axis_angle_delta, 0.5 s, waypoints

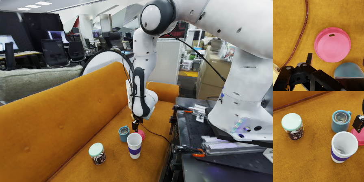R 427 -134 109, -6 0 -100, 20 98 -1, 89. Camera 279 424 732, 24 -85 -48, -97 -25 -4

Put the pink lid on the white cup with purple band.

position: 0.4 0.1 -7.4; rotation: -0.32 0.16 -0.94 2.1; gripper: 8.9
